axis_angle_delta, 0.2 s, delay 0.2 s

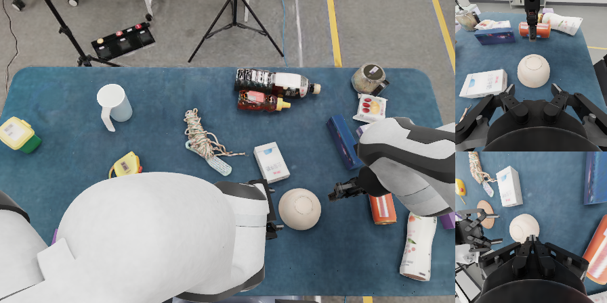R 345 -271 95, -11 42 -90, 19 -88 -44, 1. L 311 -122 61, 17 -66 -74, -97 -24 -1, 85. Camera 160 0 844, 36 1 -93, 5 -100 1

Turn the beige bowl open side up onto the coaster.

right position: 0.2 -1.3 -0.9; rotation: -0.15 -0.88 0.45 1.4; gripper: 0.0
left position: -0.2 -0.6 0.2; rotation: 0.87 0.46 0.15 3.1; gripper: 8.5
